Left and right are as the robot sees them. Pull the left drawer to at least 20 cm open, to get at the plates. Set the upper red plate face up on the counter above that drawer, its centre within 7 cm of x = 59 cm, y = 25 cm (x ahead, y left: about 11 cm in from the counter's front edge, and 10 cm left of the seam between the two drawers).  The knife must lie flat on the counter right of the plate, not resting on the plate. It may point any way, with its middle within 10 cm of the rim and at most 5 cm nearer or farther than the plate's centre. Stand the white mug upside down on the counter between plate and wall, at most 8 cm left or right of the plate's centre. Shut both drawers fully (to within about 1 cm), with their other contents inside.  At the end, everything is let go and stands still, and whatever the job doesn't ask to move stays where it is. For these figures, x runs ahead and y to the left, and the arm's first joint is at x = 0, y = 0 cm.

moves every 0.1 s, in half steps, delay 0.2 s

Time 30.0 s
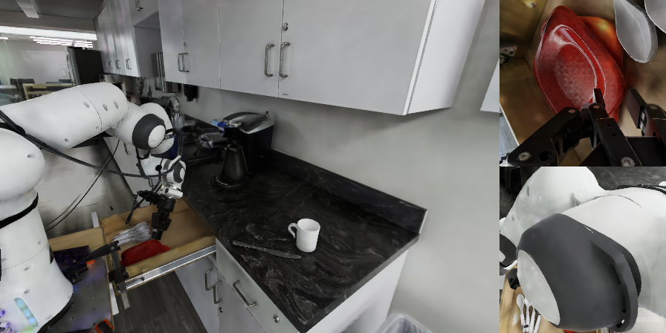C521 R405667459486570430514571569030e415535421

R496496471
R498486472
R500474476
R503468477
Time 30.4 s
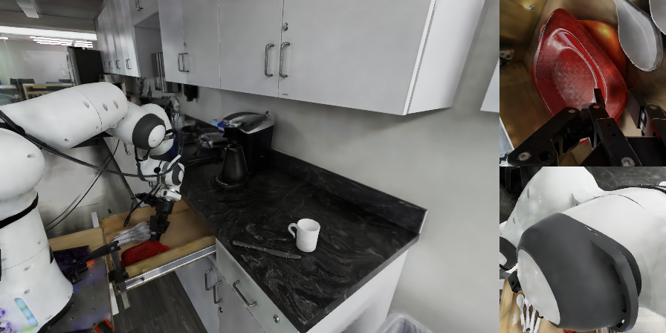C521 R403669457486570431514571569030e415534421

R499466474
R498470470
R494476468
R492482464
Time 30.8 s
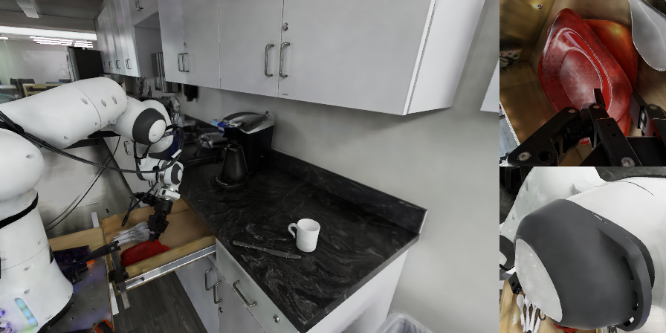C521 R403667455486571430514571569030e415531421

R492484462
R492486462
R492486462
R492486464
